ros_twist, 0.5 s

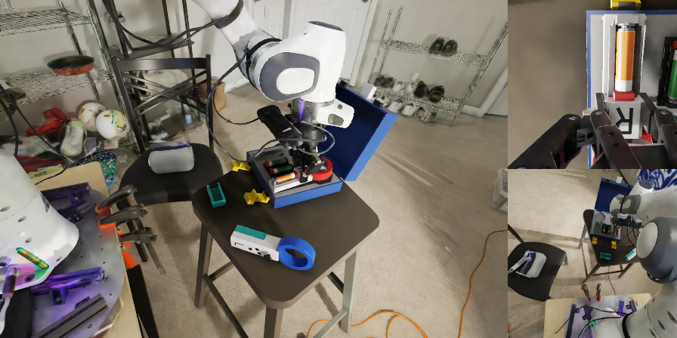R 596 -133 12, -1 -3 -100, 19 98 -3, 35. Camera 223 -494 441, 41 65 -64, 86 -52 3

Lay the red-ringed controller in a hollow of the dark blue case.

twist: {linear: {x: 0.001, y: 0.001, z: 0.001}, angular: {x: 0.00, y: 0.00, z: 0.00}}
gripper: {position: 0.000}
